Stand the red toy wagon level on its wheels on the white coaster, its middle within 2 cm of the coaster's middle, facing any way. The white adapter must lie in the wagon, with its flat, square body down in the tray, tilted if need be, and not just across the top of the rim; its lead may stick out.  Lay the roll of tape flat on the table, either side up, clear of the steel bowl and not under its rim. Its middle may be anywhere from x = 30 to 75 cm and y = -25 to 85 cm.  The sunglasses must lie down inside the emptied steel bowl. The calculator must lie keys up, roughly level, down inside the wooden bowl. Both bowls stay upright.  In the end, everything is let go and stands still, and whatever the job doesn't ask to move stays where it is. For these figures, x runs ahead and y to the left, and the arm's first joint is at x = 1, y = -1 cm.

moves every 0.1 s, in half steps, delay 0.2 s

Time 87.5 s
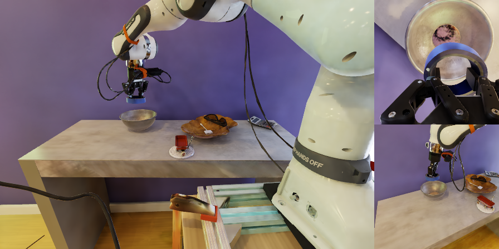C522 R429557480488598514433502426047e516465384

R619474462491496494539
R618490458491494496539
R614496457493494495539
R610500459493494497539
R603514463496494499539
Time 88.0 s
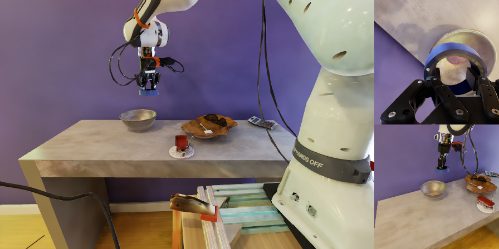C522 R448549478494599509431502428047e523451381

R597528466496492501539
R592538469498492500539
R572558472498494500539
R554572476496494501539
R537582479496494501539
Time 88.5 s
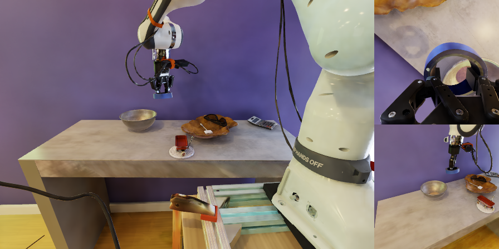C522 R465552475498600505431502427047e529443379

R520590486498494500539
R505598495498494502539
R498604500498494502539
R492608503499494504539
R489602508499494504539
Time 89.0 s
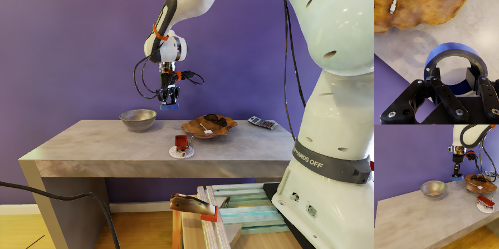C522 R474568471502600500431502428047e528446381

R484590511501494506539
R482560513501496508539
R480548514501496508539
R482540511502496510539
R482540511502496510539
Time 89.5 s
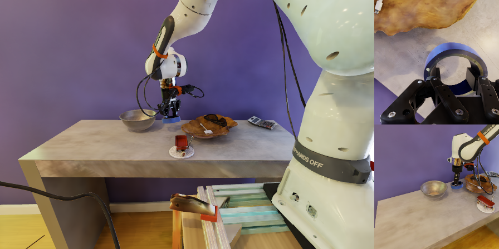C522 R475584470505600499432503427047e525454385

R483540509502496510539
R483534509500496510539
R483530509500496510539
R483528509502496510539
R483526509502496510539
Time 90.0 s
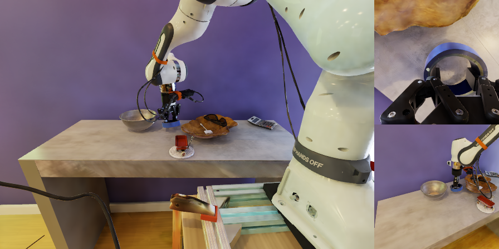C522 R475589470505600499432503427047e524458387

R483528509502496510539
R485528509502496510539
R485522509502496510539
R485518509502496510539
R485512507500496510539
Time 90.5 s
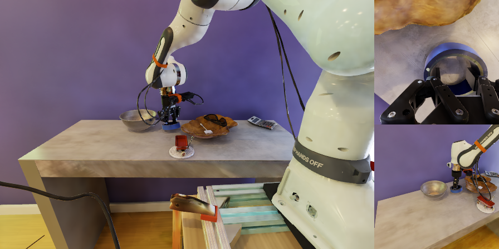C522 R475593470505600499432503427047e523460387

R485512507500496510539
R485512507500496510539
R485512507499496508539
R489510506501498506539
R491510504501498504539
R494508501501498504539
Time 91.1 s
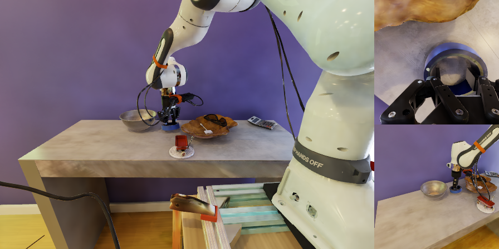C522 R474593471502600499432501426047e523461388

R496508501500498502539
R498506498500500502539
R498506498500500500539
R498506498500500500539
R500506498500500500481
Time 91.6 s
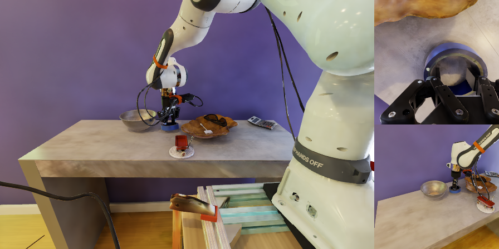C522 R473594471500600500433500426047e524461388

R500506498500500500481
R500506498500500500481
R500506498
R500506498
R500506498
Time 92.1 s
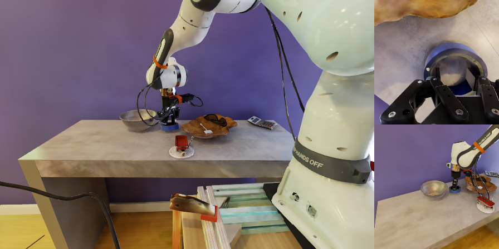C522 R473594471500600500433500426047e523461389

R500504498500500500486
R502496502
R501488504
R500500500
R500500500
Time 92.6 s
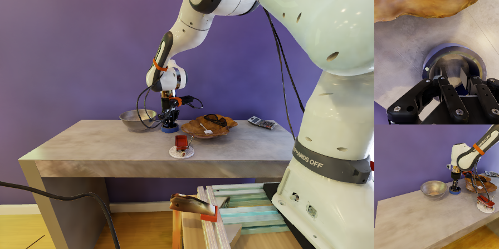C522 R472596471500600500433500426028e523462389

hold
hold
R502458498
R502416498502500502500
R530406497505498503500
R562406493505496505500
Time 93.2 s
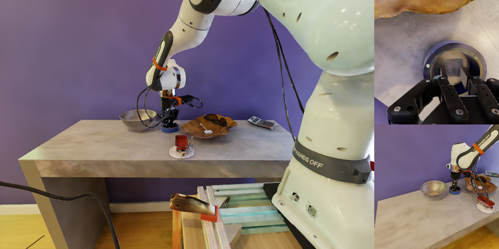C522 R472595472499600501433500426028e524461389

R590424483505496505500
R608442478505496505500
R613452473505496505500
R608458468503498504500
R604456467505496505500
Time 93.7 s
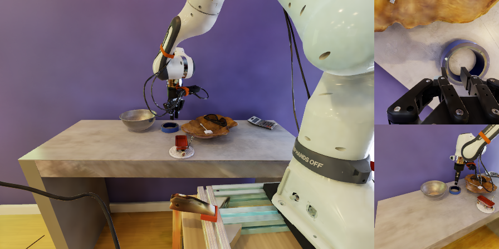C522 R481582476495600505435501424028e530451387

R600454467505496505500
R598454468505496507500
R598454468505496507500
R598454468505496507500
R596456468505496507500
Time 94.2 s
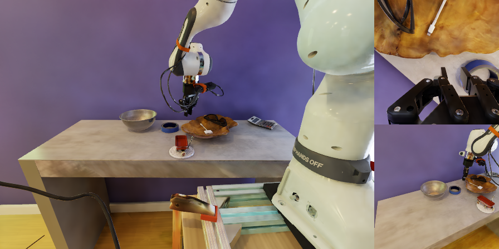C522 R499577477492599509436502423028e539443385

R594456468505496507500
R592456469507494507500
R586458470507494507500
R563466468505496505500
R553468468505496505500
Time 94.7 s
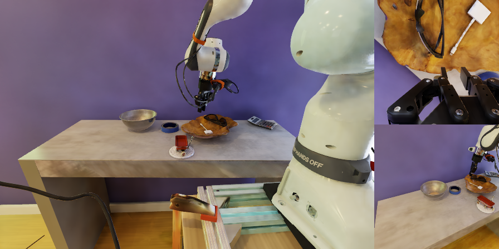C522 R517572478488598513437503422028e549436382

R543472470503496504500
R537474471503498504500
R536476473
R530478474502498502500
R526480475
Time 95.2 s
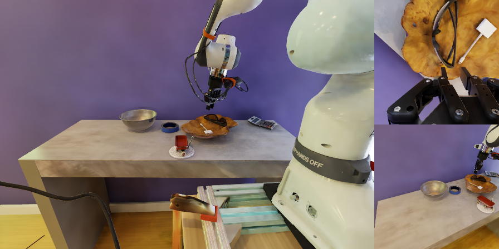C522 R527569478485598515438503422028e555432380

R522480476502498502500
R520482476
R520482476503498504500
R520482476
R516484475
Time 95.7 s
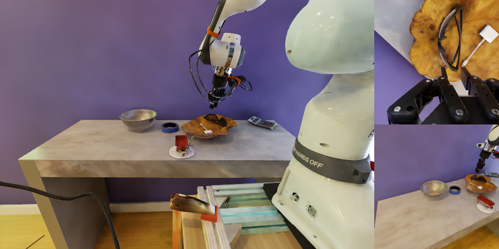C522 R531567478484597516438503421028e557431379

R510486476
R504486475
R502488475
R502488475
R504488475
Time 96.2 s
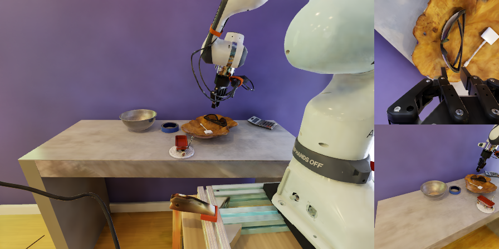C522 R533566478483597517439503421028e558430379

R504488479
R503490485
R502494491
hold
hold
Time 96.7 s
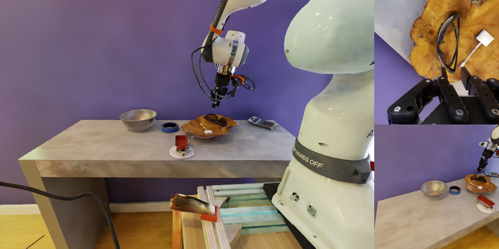C522 R533565475483597517439503421028e559429376

R499504504
R499504504
R499504504
R499504504
R499504504
R499504504
R499504504
R499504504
R499504504
R499504504
R499504504
R499502504
R499500504
R499500504
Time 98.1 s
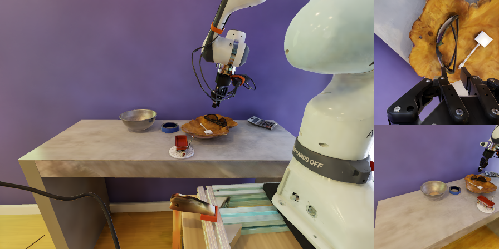C522 R533565474483597517439503421028e559428376

hold
hold
hold
hold
hold
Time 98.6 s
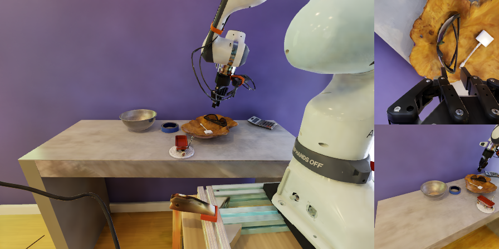C522 R533565475483597517439503421028e559429376

R509528492502500498540
R518556487504500497540
R523570482504500497538
R521582482504500497528
R514576487502500498519
R509564494502500498509
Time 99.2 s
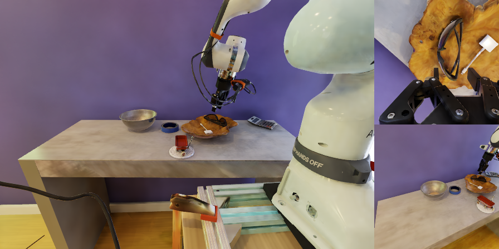C522 R535570474483597518439504421051e559430379

R502552500
R497540507
R494530509
R494522511
R496518511
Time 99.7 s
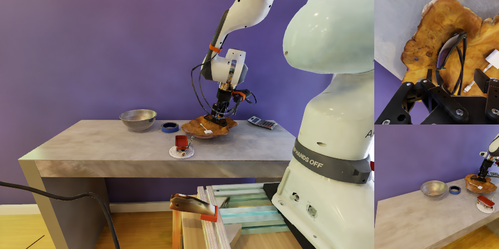C522 R536583472485597518439505421070e558437386

R498518509
R498518509
R497520507
R497516507
R499510506
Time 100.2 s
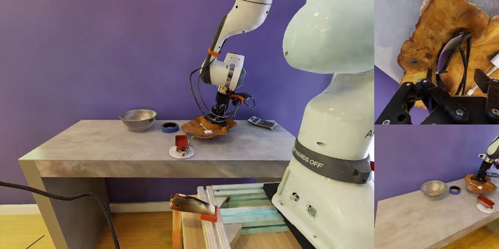C522 R536587473484597518439505421070e558439389

R499504506
R501500504
hold
hold
hold
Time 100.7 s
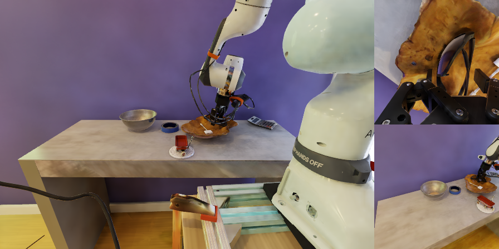C522 R535589474484597519439505421070e558441390

hold
hold
hold
R500500498500500500460
R500500498500500500460
R500500498500500500460
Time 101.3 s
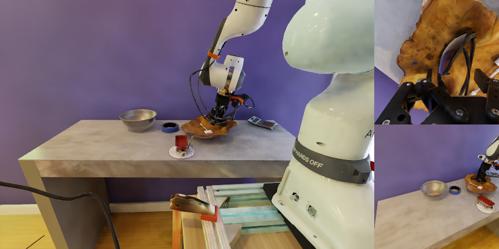C522 R535589474484597519439506421068e558441390

R500500498500500500460
R500500498500500500460
R500500498500500500460
R500500498500500500460
hold
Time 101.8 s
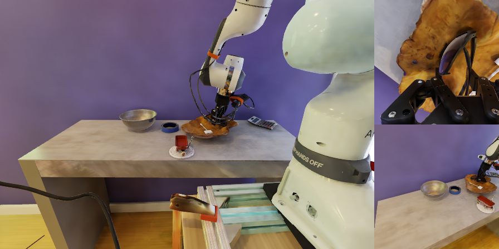C522 R535589474484597519439506421047e558441390

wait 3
R502476498
R502452498
R486432499500490498490
R469418498499482496490
R443428490497478494490
R424442488495478495490
R414460487495482495490
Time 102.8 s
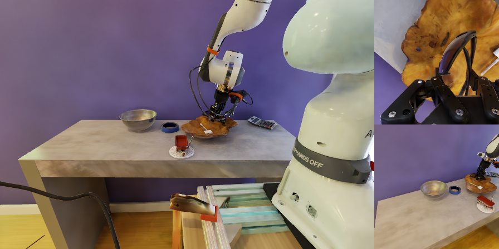C522 R532583476483596521442507419047e557439388

R411472492495486495490
R411478500495488493490
R411480504495490493490
R410484508495488493490
R410488510497488492490
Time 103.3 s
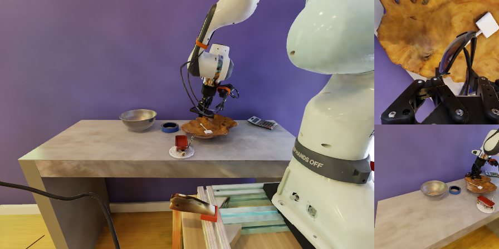C522 R517577474482597519453508412047e552436384

R411494514497486492490
R411496514496486491490
R411496516496486491490
R411496516496486491490
R410496519496486491490
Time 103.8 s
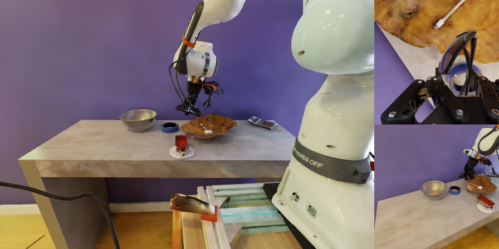C522 R498574474481597517463509408047e545438383

R410496519496486491490
R410494521498486488490
R410494521498486488490
R410494521498486488490
R410496521498486488490
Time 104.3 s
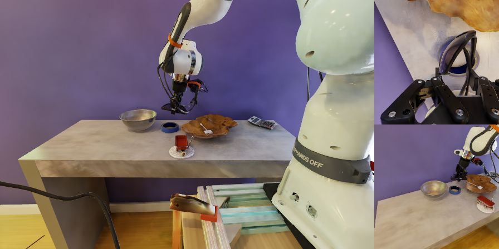C522 R478573475481597514476509403047e537443384

R410496521500488488490
R408496521500488488490
R408496521500486488490
R409496523500486488490
R407496525500486488490
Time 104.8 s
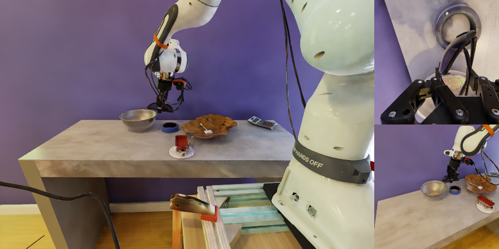C522 R459572475481598511488509401047e530449385

R413496524502488489490
R433498523502492489490
R445498520502494489490
R453498519500494490490
R459496518500494490490
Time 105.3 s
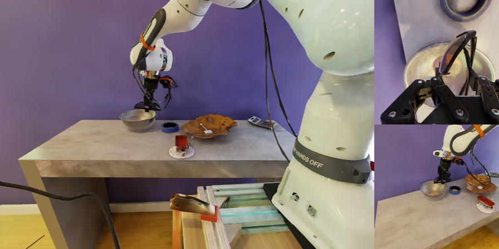C522 R443571477482598509498509400047e523458386

R462494517500496490490
R468496514502496489490
R474496513502496489490
R477496510502498491490
R481496510502498491490
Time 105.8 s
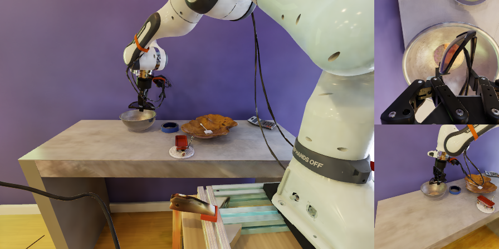C522 R436571478483598508502509400047e520465388

R483494509502498491490
R483494509502498489490
R489494508502498489490
R495494507502500489490
R499496508502500491490
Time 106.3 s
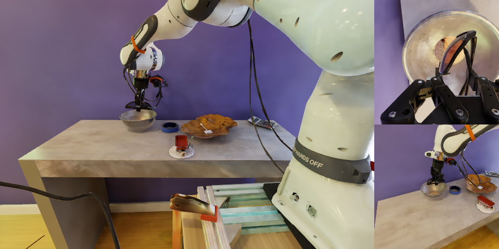C522 R432570478483598508505509401047e518469388

R503496508502500491490
R505494505502500491490
R505494505502500491490
R503494504501502492490
R503496504501504494490
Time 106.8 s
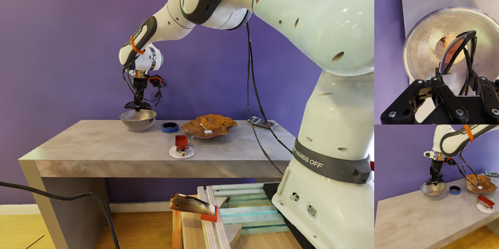C522 R431571479483598508505509401047e518470388

hold
hold
hold
hold
hold
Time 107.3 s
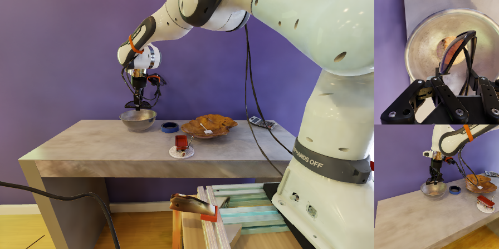C522 R431570479487599509505510401047e517472388

hold
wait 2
R496528501497500507490
R495554505496500511490
R491572508495502515490
R488560510497502517490
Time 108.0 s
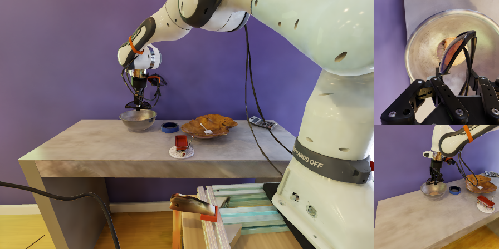C522 R432571479487599509505509401047e517472388

R486554511499500514490
R483542509500498512490
R481536508500496512490
R479532508500496512490
R481524508500496512490
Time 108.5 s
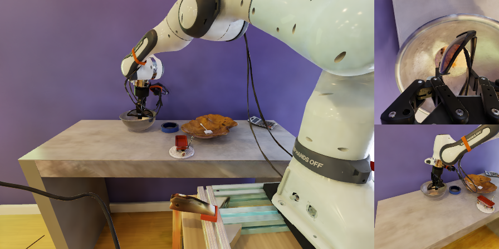C522 R433582479486599507502508400047e517478390

R483520509500496512490
R485518509500496512490
R485518509500496512490
R485518507500496510490
R485520507500496510490
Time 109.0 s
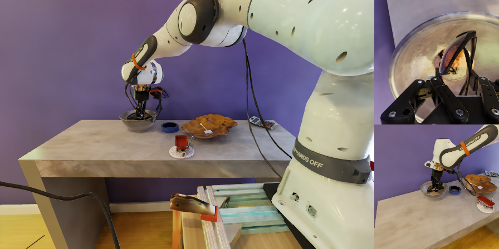C522 R432587479485599507502508400047e516482390

R485516507500496510490
R485510507500496510490
R485504507500496510490
R485500505500496510490
R487500505500496510490
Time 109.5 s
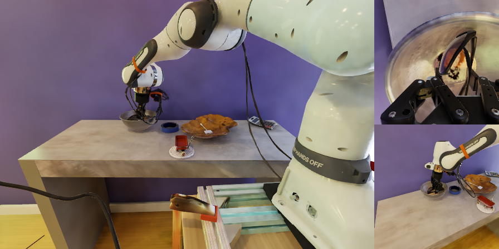C522 R432590480485599507502508400047e516484391

R487500505500496510490
R491502504500498510490
R494502503499498506490
hold
hold
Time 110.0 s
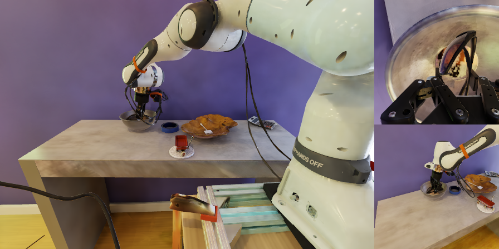C522 R430590480481598507503508400047e516485391

hold
hold
hold
hold
R502500500500500500516
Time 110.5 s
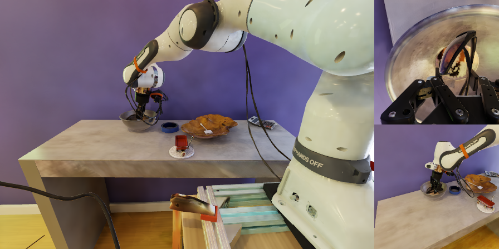C522 R430590480480598507504507400047e517485392

R502500500500500500516
R502500500500500500516
R502500500500500500508
hold
hold
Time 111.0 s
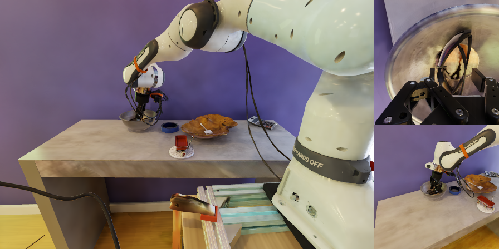C522 R430590480480598507503508400063e517485392

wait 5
R502474500
R502446500
R504408499500506498500
R505378495498512498500
R524386485495528495500
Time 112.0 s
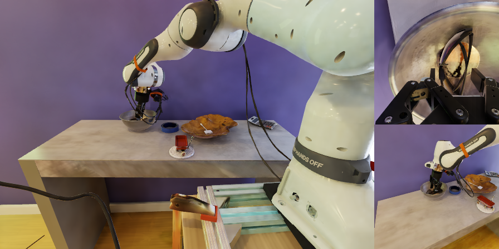C522 R429587481479597508503509400061e517484391

R542404476490542492500
R575440466488546490500
R596466458488546490500
R603482454490542492500
R608488456493538493500
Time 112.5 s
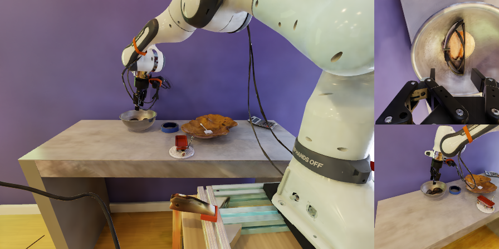C522 R432570483479597510487507401061e519471389

R609490453495534493500
R611490451495532495500
R585488456497526496500
R585488456495528497500
R587488455495532497500
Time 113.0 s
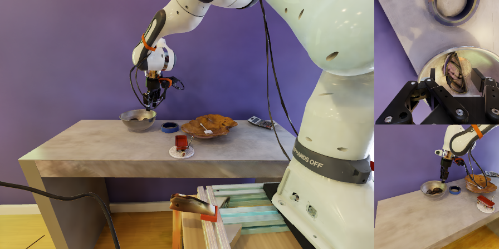C522 R448571480484598510469505405061e523458386

R598490456495536497500
R574488462495528497500
R576488462495528497500
R578488461496532499500
R588492459498536498500
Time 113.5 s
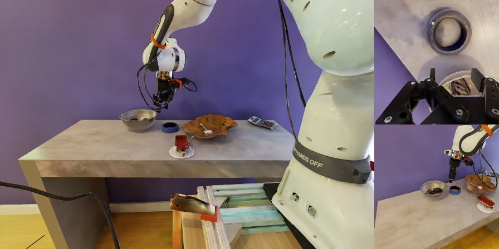C522 R464572475487599511452503412061e528448382

R569490465498528498500
R570490463498528498500
R572488462496532499500
R584490460496536499500
R563488466498528498500
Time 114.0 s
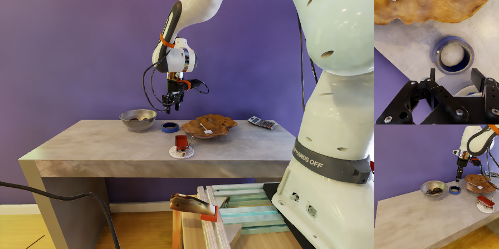C522 R478573472490599511438502421061e531442380

R567488465498528498500
R568488463498532498500
R580490461496536499500
R561490466498528498500
R563488466498528500500
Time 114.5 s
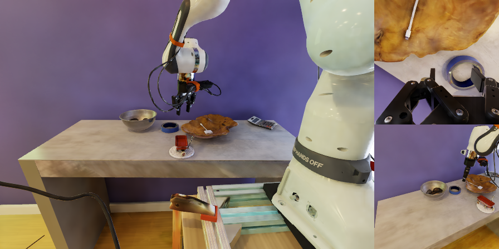C522 R493574468493599511425502434061e535438377

R565490466498530500500
R573490464498532500500
R557490469498528498500
R549488471498524500500
R538488475498522500500
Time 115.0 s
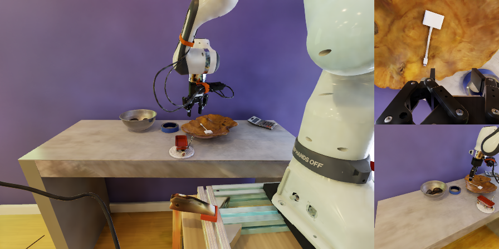C522 R507575465495599511415502447061e538434375

R534488475498520500500
R531488478498518500500
R525488481498516500500
R517488483498514500500
R514488485500514500500
